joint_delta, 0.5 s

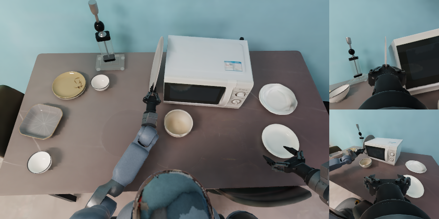R joints -129 51 108 121 51 -35 -51, 294 -454 254, 73 31 -60, 37 -93 -4, 103. L joints 41 -83 2 -81 -2 5 -24, 705 42 159, 99 -9 5, -8 -97 -24, 4. Camera 15 19 1121, 48 -3 -87, -2 -100 2

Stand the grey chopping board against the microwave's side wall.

L469513559529467480459496
